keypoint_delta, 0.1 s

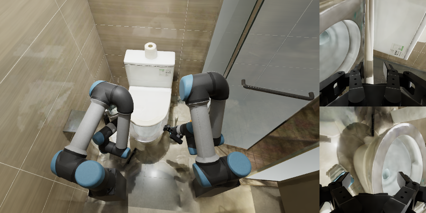R 71 1145 517, -47 84 26, -77 -54 35, 85. L -230 1075 631, 54 28 79, -3 -93 36, 38. Camera 1641, 0 84 55, 100 0 0

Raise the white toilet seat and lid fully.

R504501510509502496502509492 L500473512501508501501514491
